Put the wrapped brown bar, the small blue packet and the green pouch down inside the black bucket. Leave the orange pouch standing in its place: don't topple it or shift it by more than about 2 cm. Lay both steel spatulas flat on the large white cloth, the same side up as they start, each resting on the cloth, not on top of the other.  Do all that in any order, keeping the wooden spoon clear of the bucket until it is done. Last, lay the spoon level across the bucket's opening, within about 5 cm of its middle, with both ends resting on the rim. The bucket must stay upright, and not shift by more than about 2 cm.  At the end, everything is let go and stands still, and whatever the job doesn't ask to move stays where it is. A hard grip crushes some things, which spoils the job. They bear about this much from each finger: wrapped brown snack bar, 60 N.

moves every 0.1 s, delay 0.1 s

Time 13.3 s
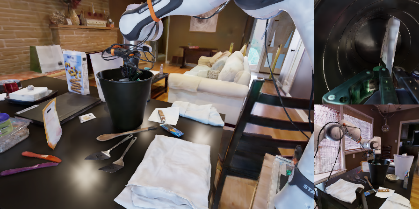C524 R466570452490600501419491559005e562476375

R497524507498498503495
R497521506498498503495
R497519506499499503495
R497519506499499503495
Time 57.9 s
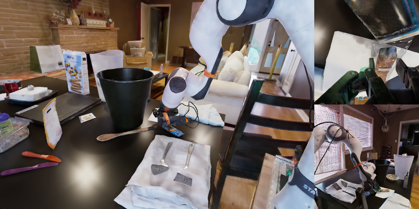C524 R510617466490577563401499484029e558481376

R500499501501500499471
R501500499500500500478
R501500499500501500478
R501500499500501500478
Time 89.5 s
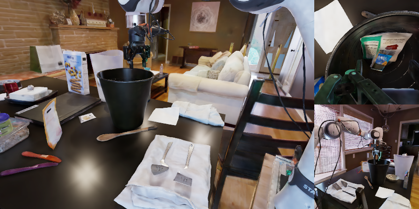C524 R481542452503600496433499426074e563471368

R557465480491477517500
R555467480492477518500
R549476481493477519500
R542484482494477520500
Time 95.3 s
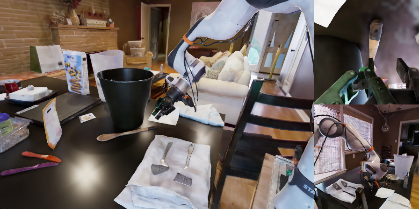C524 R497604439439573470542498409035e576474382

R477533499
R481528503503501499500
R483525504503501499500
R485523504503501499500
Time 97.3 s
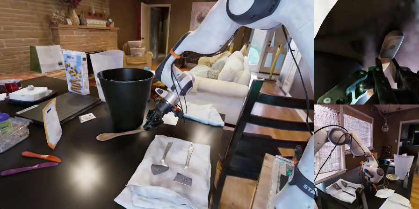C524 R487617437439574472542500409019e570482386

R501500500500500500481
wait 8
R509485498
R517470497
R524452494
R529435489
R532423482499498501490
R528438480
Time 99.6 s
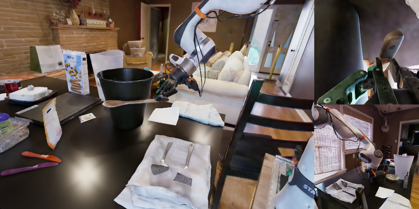C524 R500571433434571475542507410019e587457361

R531427474
R528427478498499498490
R518437489498501498490
R509448498497502497490
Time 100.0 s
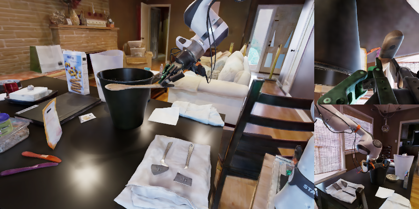C524 R504551431433570476542509410019e594452352

R498465510496502496490
R489477521495502495490
R486486525495502495490
R481493530494502494490
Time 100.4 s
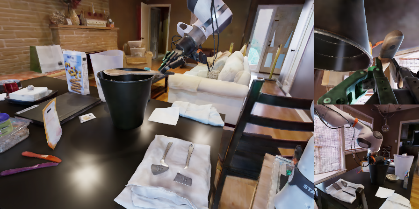C524 R502541436432570479539509408019e594451350

R477497533494502494490
R473498535494502494490
R480499526495501495490
R479499527495501495490
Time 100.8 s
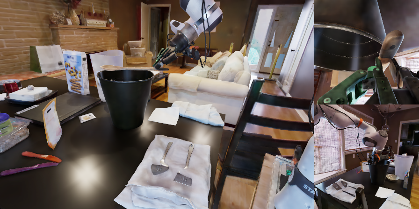C524 R494540446433571480536507407019e590455358

R479498528495502494490
R477497531495502494490
R476501532495502494490
R477505530495502494490
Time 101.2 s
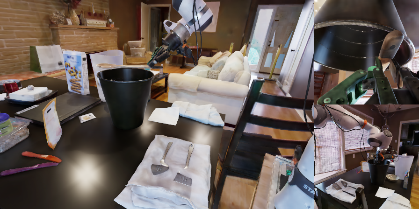C524 R487540455433572481533505406019e585459366

R482507525495502495490
R486511519496501495490
R491512514496500495490
R494511510497500495490
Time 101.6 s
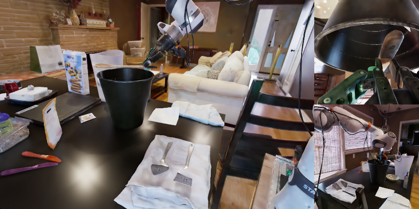C524 R482543463433572481531504405019e581464373

R497509506497500495490
R500508502497500495490
R502507500497500495490
R503507498497500495490
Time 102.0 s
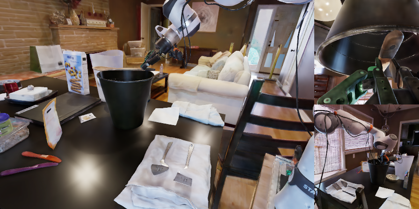C524 R480546465434572480531503405019e579467376

R503508498498500496490
R503509497498500496490
R503506498498500496490
R503504498499500496490
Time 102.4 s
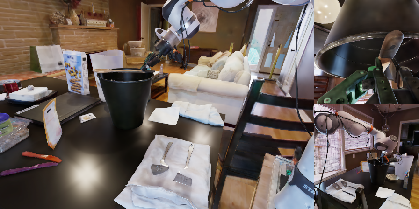C524 R480549465434572480531502405019e579468377

R503502498499500496490
R503502498499500496490
R503502498499500496490
R503502498499500496490
R503502498499500496490
R503501498499500497490
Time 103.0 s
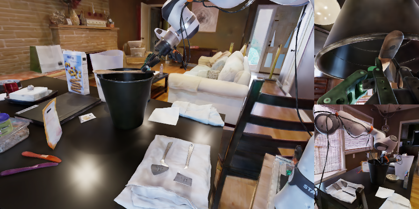C524 R480549465436574480531501405019e579468377

R502501498
R502500499
R502500499
R502500499
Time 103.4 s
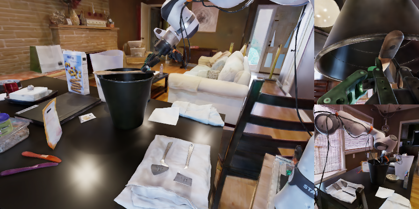C524 R481549464436574480531500405019e578468377

R502500499
hold
hold
hold
hold
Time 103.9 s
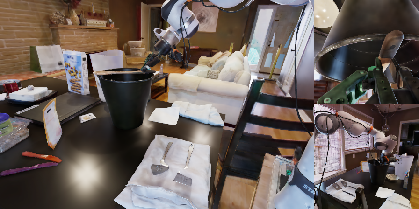C524 R481549464437575479531500405019e578468377

hold
hold
hold
R500500501500500501540
R500500501500500501540
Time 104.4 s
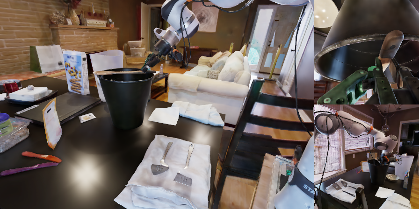C524 R481549464437575479531500405019e578468377

R500500501500500501540
R499500500500500501531
R499498500500500501522
R498498500500500501512
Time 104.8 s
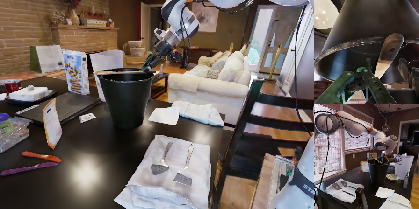C524 R481550464437575479531499405057e578468377

R498497500
R498497500
R498498500
R499498499
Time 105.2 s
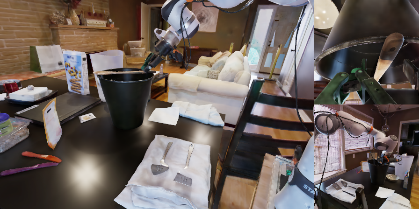C524 R481549465437575479531499405060e578468377

R499499499
R499499499
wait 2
R506491501
R513483504
R522473507501501501529
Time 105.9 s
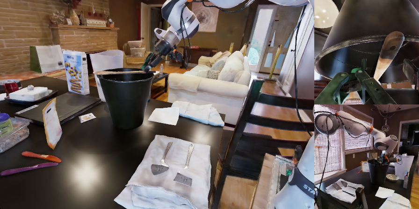C524 R482548465436574479531499405060e579468377

R529466508502501502529
R535460509504502502527
R538457508505502503516
R529469503503502502507
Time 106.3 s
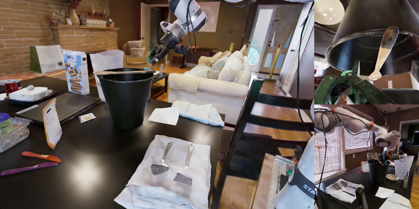C524 R490537469434573482530503405089e583465375

R519483497
R510497494
R504504493
R503506493
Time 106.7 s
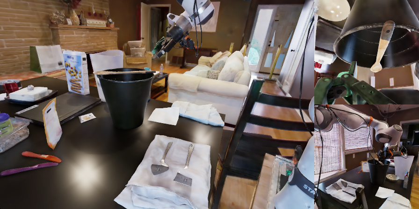C524 R494532470433572483529504404089e585463373

R503503495
R502500497
R501497499
R500497501
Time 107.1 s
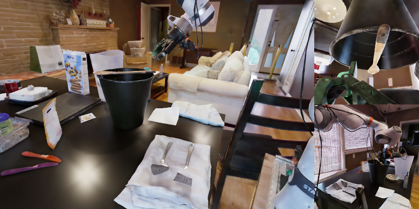C524 R495534468433572482529503404089e586462372

R499499502
R499501503
R499502503
R499502503
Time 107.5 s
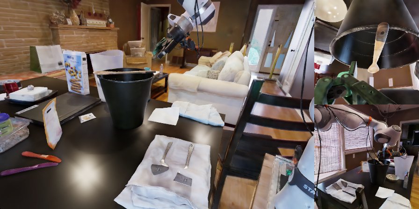C524 R495533468433573483529504404089e586462371

R499501502
R499501502
R499501502
hold
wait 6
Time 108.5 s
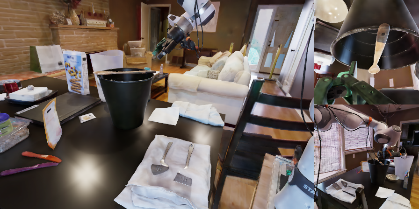C524 R495533468433573483529504404089e586462372

hold
hold
R499498501
R499498501
hold
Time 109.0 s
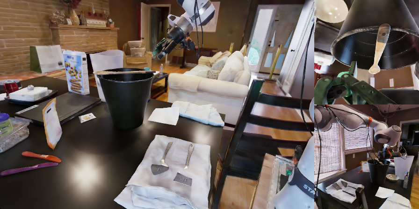C524 R495533469433573484529504404089e586462372

done
